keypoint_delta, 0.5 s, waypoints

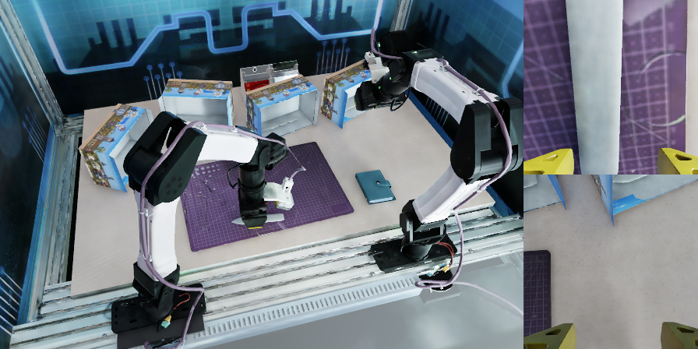R 282 656 869, -13 82 56, 97 0 23, 43. L -29 825 628, -1 100 -1, 12 -1 -99, 43. Camera 856, 0 73 68, 100 1 0

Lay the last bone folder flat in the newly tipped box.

R500500500496500499504500501 L496519504502501510504499499
